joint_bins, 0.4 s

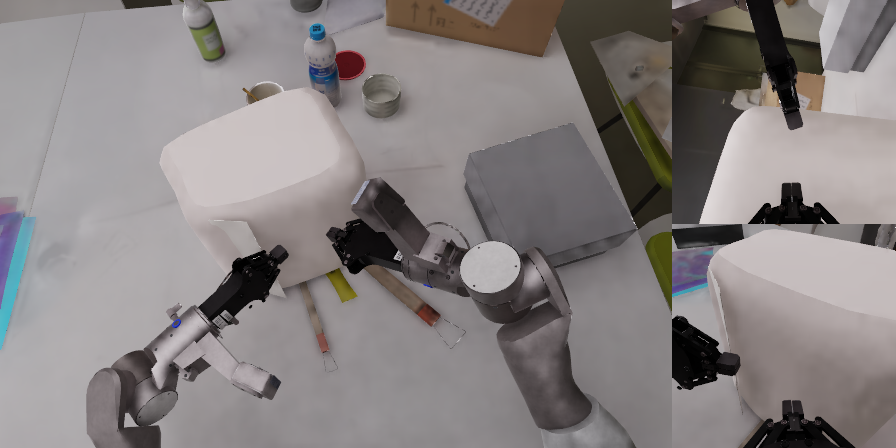R joints 12 16 -19 -113 0 47 41, 458 16 204, 51 74 -43, 82 -57 0, 0. L joints 12 11 -4 -108 57 -46 -20, 437 95 205, 66 -75 -1, -14 -11 -98, 0. Camera 149 -24 854, 45 5 -89, -7 -99 -9

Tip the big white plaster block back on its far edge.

131 127 128 129 128 130 128 0 126 128 128 130 128 128 128 0
